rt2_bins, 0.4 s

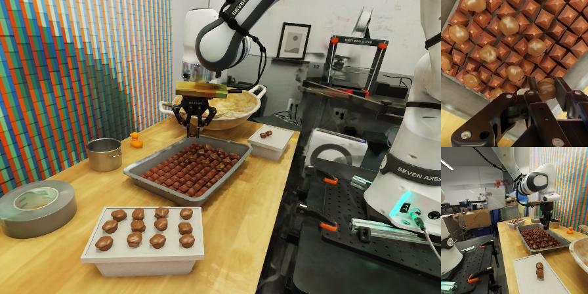R 582 45 102, 2 0 -100, 83 56 2, 21. Camera 213 680 414, 35 -83 -43, -90 -43 9

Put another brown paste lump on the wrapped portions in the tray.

0 142 139 110 128 127 123 190
